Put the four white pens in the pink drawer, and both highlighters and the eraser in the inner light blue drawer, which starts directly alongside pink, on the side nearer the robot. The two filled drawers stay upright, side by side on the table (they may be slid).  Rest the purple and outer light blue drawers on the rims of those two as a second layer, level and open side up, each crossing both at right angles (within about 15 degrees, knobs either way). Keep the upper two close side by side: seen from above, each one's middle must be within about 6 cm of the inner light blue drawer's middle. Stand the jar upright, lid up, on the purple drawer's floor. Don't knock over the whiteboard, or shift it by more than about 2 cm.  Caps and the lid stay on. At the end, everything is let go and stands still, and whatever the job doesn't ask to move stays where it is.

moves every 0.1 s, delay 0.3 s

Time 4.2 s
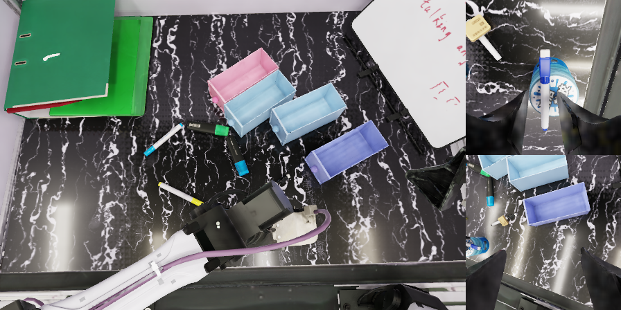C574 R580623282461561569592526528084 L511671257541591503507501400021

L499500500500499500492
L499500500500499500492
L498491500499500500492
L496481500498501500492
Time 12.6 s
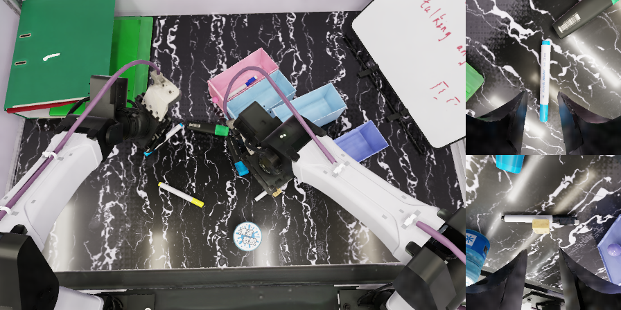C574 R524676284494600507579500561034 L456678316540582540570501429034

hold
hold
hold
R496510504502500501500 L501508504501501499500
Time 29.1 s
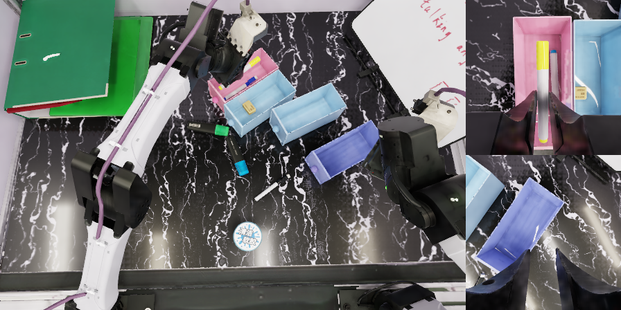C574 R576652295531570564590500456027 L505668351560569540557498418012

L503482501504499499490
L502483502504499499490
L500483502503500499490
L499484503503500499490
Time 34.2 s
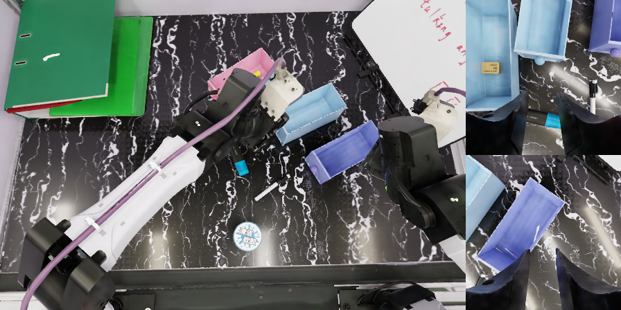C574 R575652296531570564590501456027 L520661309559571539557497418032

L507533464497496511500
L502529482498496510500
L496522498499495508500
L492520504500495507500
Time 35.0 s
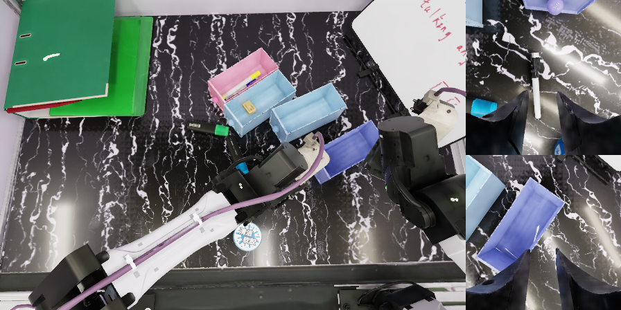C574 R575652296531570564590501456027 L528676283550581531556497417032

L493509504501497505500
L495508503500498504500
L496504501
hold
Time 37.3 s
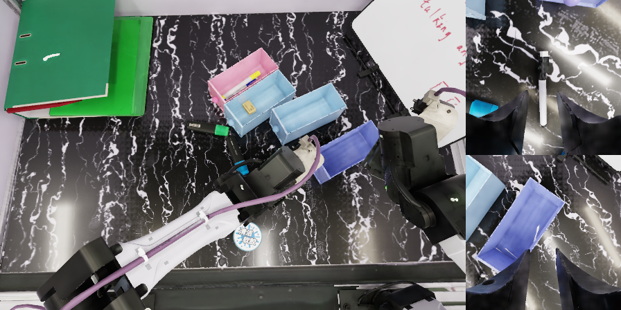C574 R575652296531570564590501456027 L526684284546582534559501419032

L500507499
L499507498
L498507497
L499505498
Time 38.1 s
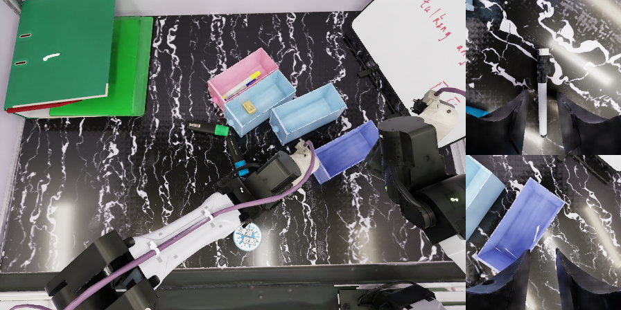C574 R575652296531570564590501456027 L525689284546582534559500419027

L499501499499501501493
L499501499500501501493
L495494495498502503493
L491486491496503505493
L489465505497504503493
L489444521500504499493
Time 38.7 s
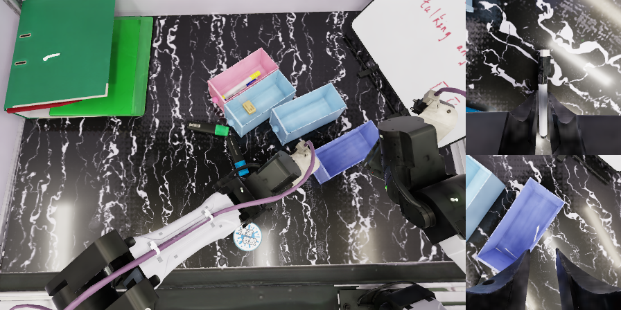C574 R575652296531570564590501456027 L526689284546582534558500419008

L488432547503503494493
L485426566506502491493
L481433574506502490493
L479444574506503491493
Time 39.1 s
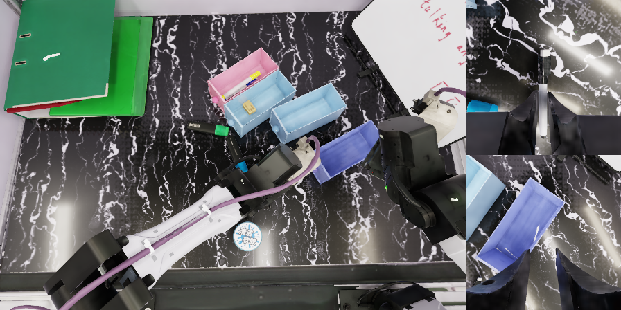C574 R575652296531570564590501456027 L523684286544585529556500417009

L478464572504504493493
L478479570502505495493
L478486572502504494493
L480484574504503493493
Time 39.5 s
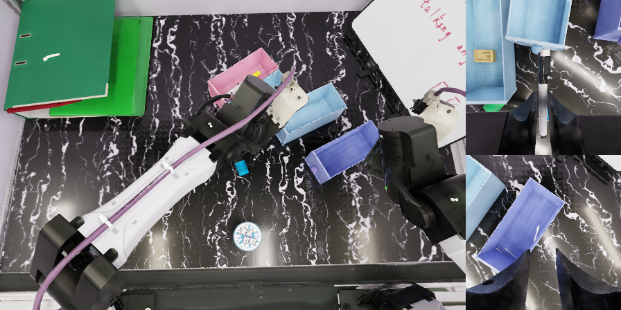C574 R575652296531570564590501456027 L517664313552577538559501419009

L485486565505503492493
L490488555506503493493
L495498531504504495493
L498505515501504497493
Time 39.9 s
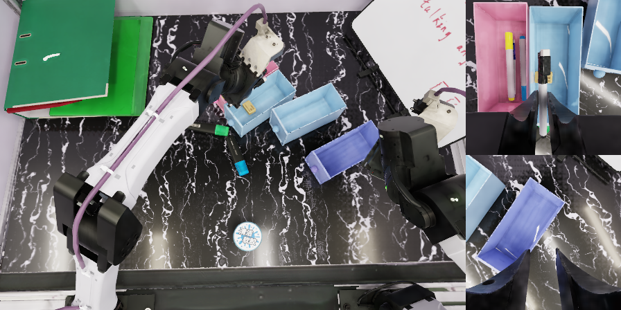C574 R575652296531570564590501456027 L508662343555572542560501420009

L502503501500504498493
L504495499501503497493
L504489499501502497493
L503487499502502497493
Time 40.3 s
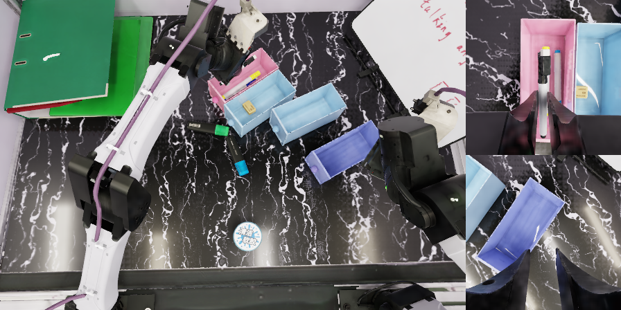C574 R575652296531570564590501456027 L504665351557570543560501420009

L503487500502502497493
L503488500502501497493
L503488500502501498493
L502488500
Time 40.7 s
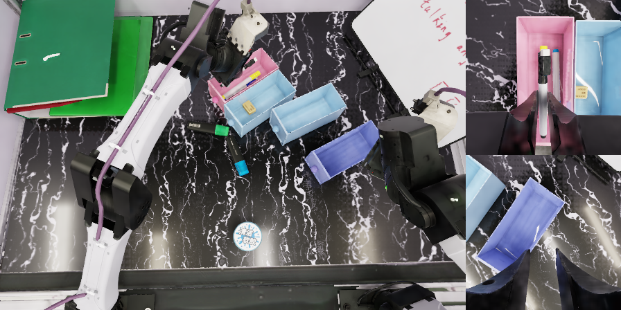C574 R575652296531570564590501456027 L505666351558570542559500419009

L501489501
L500489501
L500490501
L501490501
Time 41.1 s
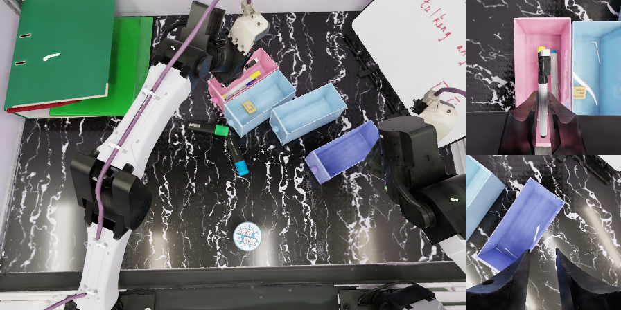C574 R575652296531570564590501456027 L505666351559570541558499419009

L500490501
L500491501
L500491501
L500493501
L500496501
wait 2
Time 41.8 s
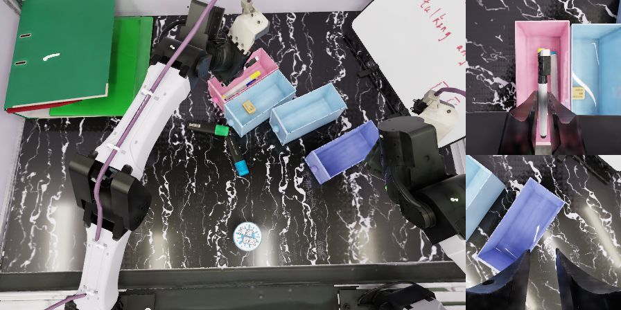C574 R575652296531570564590501456027 L505664351559569542558500418009

hold
R500504503501508501500 L502505505502500499493
R499509507503516501500 L505510510505499498493
R495517513502526500500 L504529507503499498493
R490524519501532498500 L501550501499499500493
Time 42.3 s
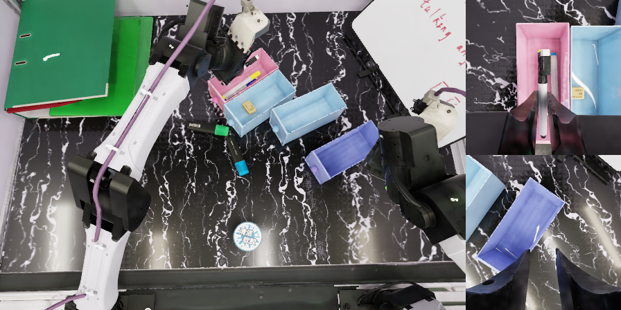C574 R575652296531570564590501456027 L506663351560568543558500418009

R485522523501535497500 L498552497497499501493
R487518523503537496500 L498543497497499501493
R489514524504535495500 L499526500499499501514
R489512525504532494500 L500517501499499500508
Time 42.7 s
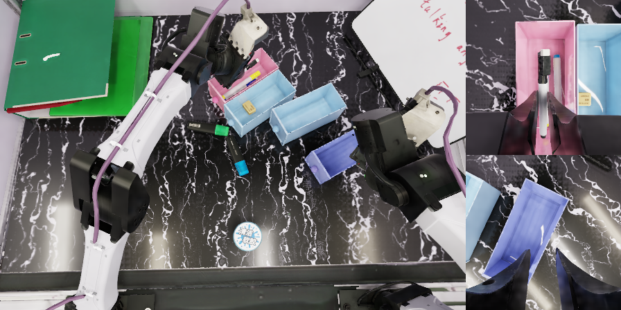C574 R572658300542572555579501439027 L506671352560567544558501418009

R492510519503523494500 L499514500499499501507
R495508512502516494500 L498516498
R501502500501509494500 L495512491494499503500
R504497497500505494500 L492507484490499505500
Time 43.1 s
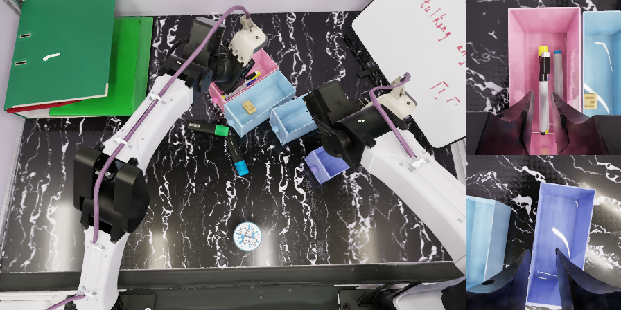C574 R566665310557571541557502418027 L506676352560567544558501419018

R504495496500503494500 L494483485492502503500
R503496497499501494500 L498458490496504501500
R503496497499500494500 L499446489501512499500
R502497498499500493500 L497451482503519498500
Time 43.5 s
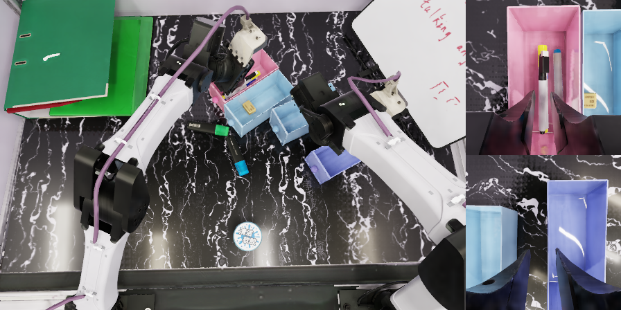C574 R564667313561570536548504412027 L505676351560568543558500418017

R502498498499500494500 L483478463500528499533
R501499498499500496500 L468493450498534500533
R502500498 L458505443498539499524
R502499499 L456510440499542498500
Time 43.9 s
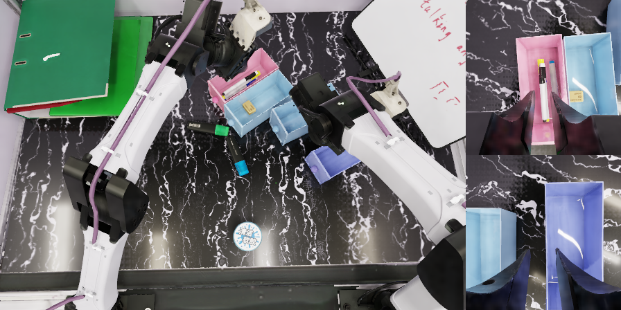C574 R565666313563569536547503412027 L507658350566564540549504413021

L460524443500542496500
L464538444499541495500
L471552451496535495500
L477559458494528495500
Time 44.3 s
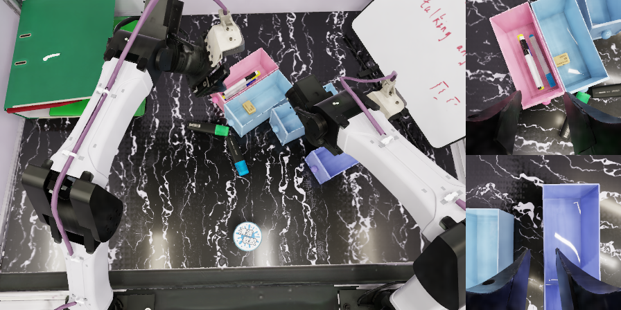C574 R565666312565567535547501412027 L492656337576563517516507401049

L487560465490520496500
L493562468486513497500
L498547473486508498500
L500531478488505497500
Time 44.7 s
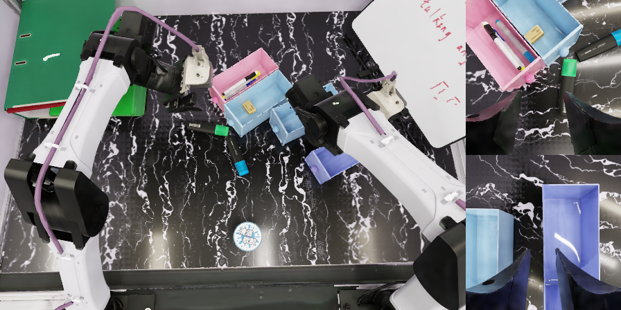C574 R565666312565567535547501412027 L483664330579561500491512401049

L502519482489503497500
L502517482489502497500
L502518482488501498500
L502518482488501498500
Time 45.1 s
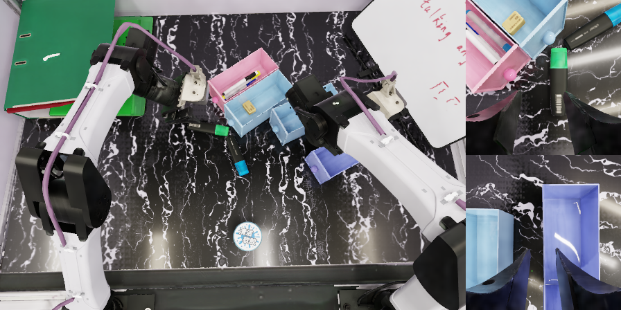C574 R565666312565567535547501412027 L481673327579561493483510402049

L501517483488501499500
L500514487490501500500
L500507491494500500500
L500499496
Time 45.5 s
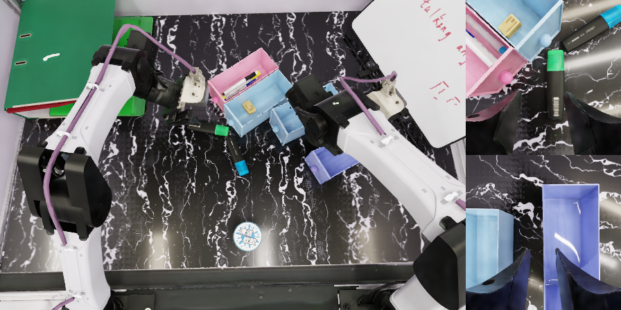C574 R565666312565567535547501412027 L482675325580559490482507402049

L501495500
L500494502
L500494503
L500494503
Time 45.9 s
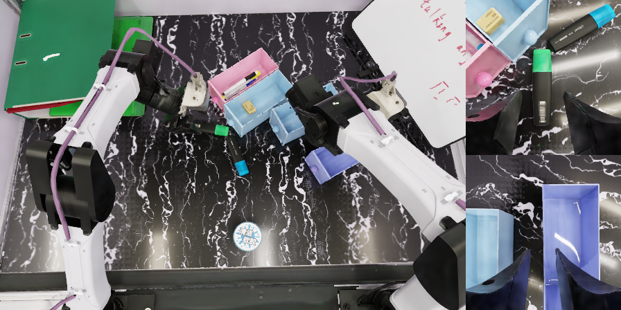C574 R565666312565567535547501412027 L482679322580558484481499402049

L500494503
L500494503
L500494503
L500494503
L500495502
L500496502
L500498501
hold
L500502500
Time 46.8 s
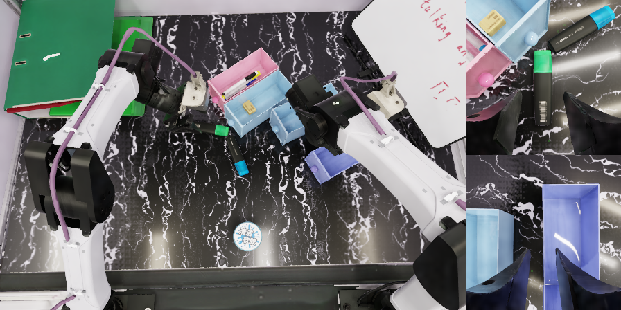C574 R565666312565567535547501412027 L482678322580558485481500402049

L499502500
L499502500
L499502500
L500502499
L500502499
L500502500
L499502500
L501510501501500500500
L503519502
L503527500
L501531499
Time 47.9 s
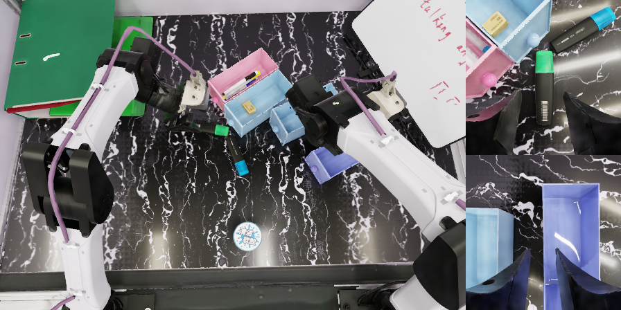C574 R565666312565567535547501412027 L482677323580558486482501402049

L501528499499500500500
L501524499
L501517501
L501516499
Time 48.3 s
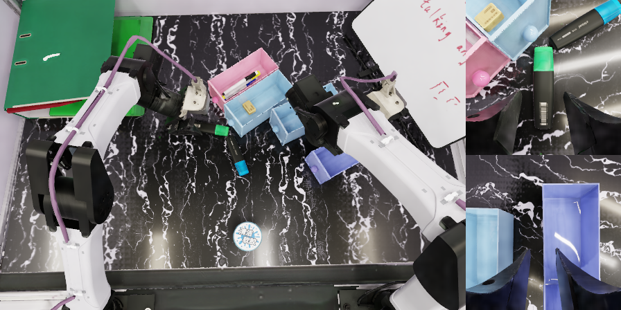C574 R565666312565567535547501412027 L482683322580558486482501402049

L501515498
L500515497497500501500
L500515497497500501500
L500515497497500501500
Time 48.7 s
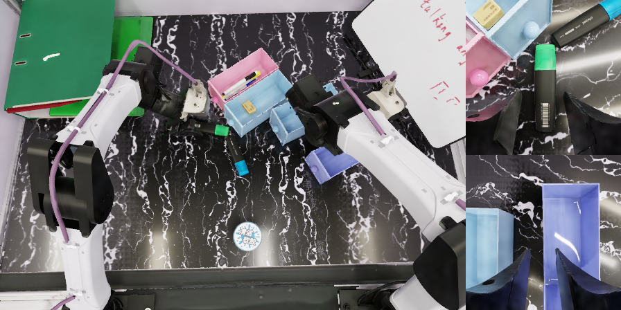C574 R565666312565567535547501412027 L482684323581558487482504402049

L500514496497500501460
L500512497497500501460
L500507498498501501462
L500504499499501501475
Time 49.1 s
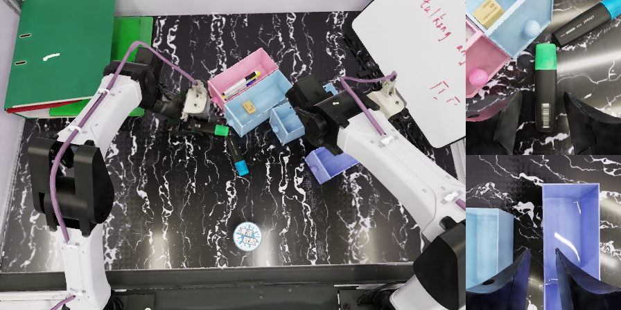C574 R565666312565567535547501412027 L482685323581558487482503402044

L500504499499501501475
L500504499500501501475
L495495497498500502490
L491486496496499502490
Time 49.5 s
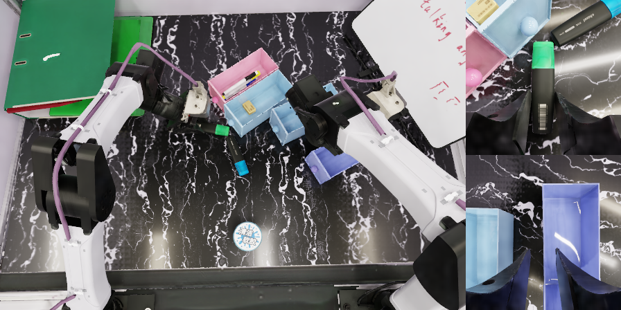C574 R565666312565567535547501412027 L482687322581557486482501402027

L492468499497495504490
L493450504500491505490
L500433503502484507490
L504416500505478508490
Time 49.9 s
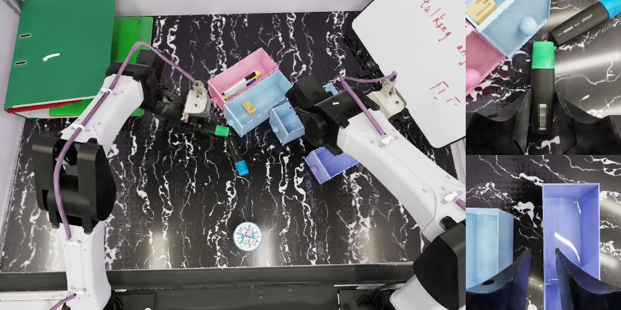C574 R565666312565567535547501412027 L482686321580558484483497402027

L513411496507472509490
L523419494507469510490
L530440501505467511490
L532458509502465511490
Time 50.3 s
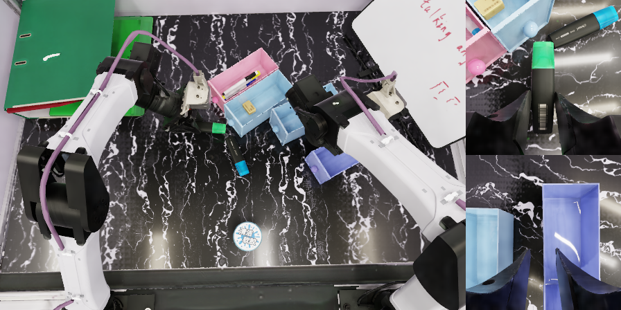C574 R565666312565567535547501412027 L481676320577563492496492400027

L534472519501464511490
L536476525501463511490
L543475538504467508490
L548481546505470506490
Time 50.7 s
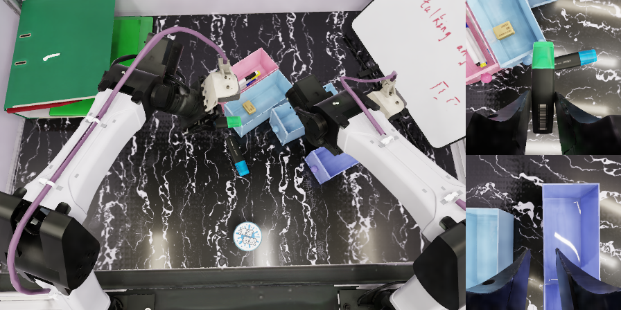C574 R565666312565567535547501412027 L492662316567573509521493402027

L540491544505476503490
L530497538504480502490
L516498526504485501490
L510494520505489500490
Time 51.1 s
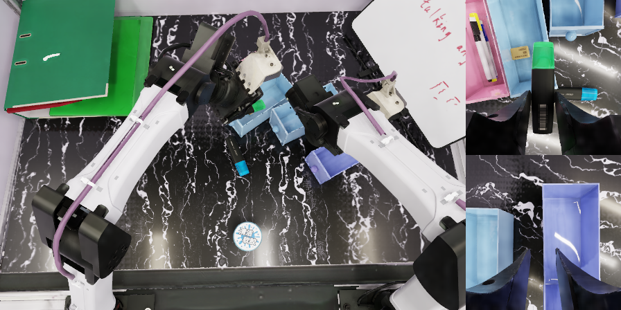C574 R565666312565567535547501412027 L507660325556579525544496410027

L504488513505492499490
L504481511506495498490
L504477510507496497490
L504476510508497497490
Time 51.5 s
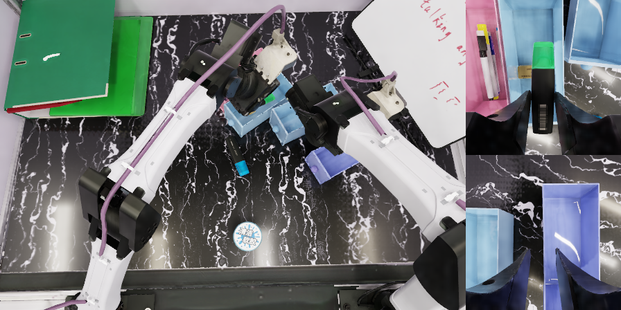C574 R565666312565567535547501412027 L513667331549582529555496416027

L504477509508498497490
L504476509508498497490
L505477508507498497490
L505478507507499497490
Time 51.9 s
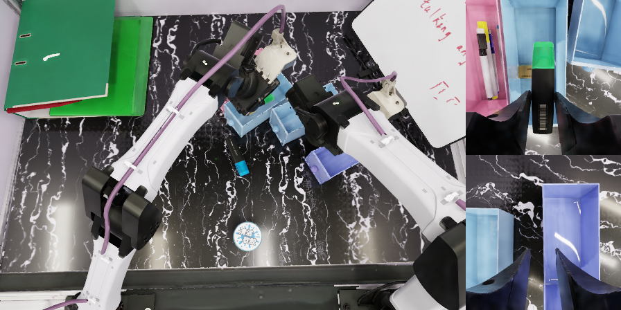C574 R565666312565567535547501412027 L513667331548583529557496418027

L504479506506499497490
L502481505505500497490
L501484503503500498490
L500487501
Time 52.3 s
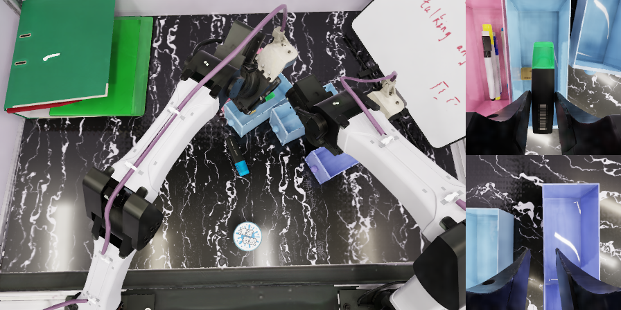C574 R565666312565567535547501412027 L514667332547582532558498419027

L499493501
L498501498
L498505498
L498506497
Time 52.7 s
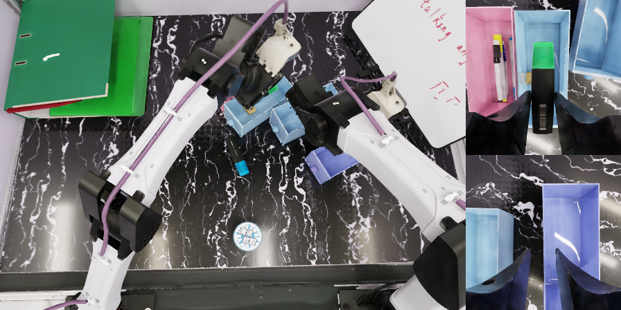C574 R565666312565567535547501412027 L515661334549579536558501419027

L498506498
L498506498
L499506499
L499505499
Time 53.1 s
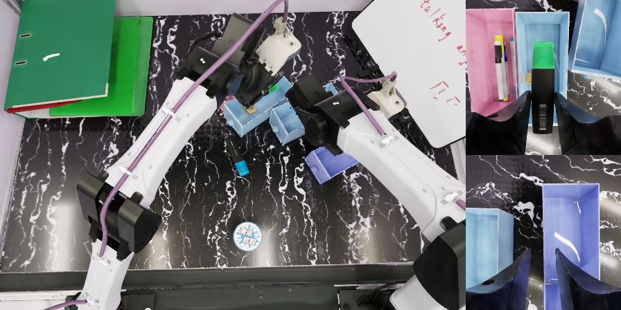C574 R565666312565567535547501412027 L514661334549579536558501419027

L500504500
L500504500
L500504500
L504508506502500498490
